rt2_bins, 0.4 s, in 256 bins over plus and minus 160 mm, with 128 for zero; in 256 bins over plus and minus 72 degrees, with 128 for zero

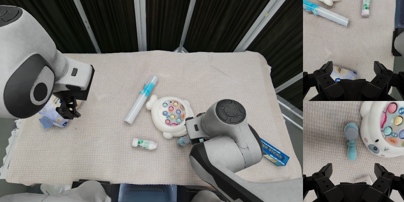R 292 -209 130, 3 -9 -100, 97 25 1, 85. L 324 251 318, -2 -1 -100, -100 2 2, 85. Camera 136 7 827, 39 2 -92, 8 -100 2

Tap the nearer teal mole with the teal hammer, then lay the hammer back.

0 128 128 128 128 128 128 2 128 128 128 128 128 128 0
